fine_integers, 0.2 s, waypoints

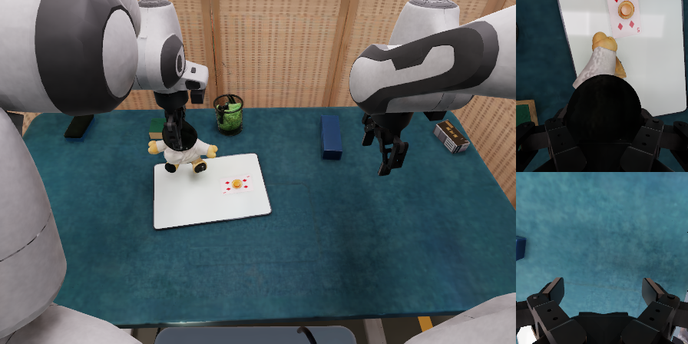R 439 -248 216, -1 0 -100, -98 -19 1, 85. L 566 204 148, -2 -2 -100, -100 -1 2, 63. Camera -111 13 769, 67 -1 -74, 1 -100 2
43936,-24753,21568,24192,-19973,-121,8484,56633,20401,14752,22186,-21870,57,6331

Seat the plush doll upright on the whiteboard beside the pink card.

43936,-24753,21568,24188,-19964,-125,8500,52160,20641,15516,22668,-21801,-45,3416
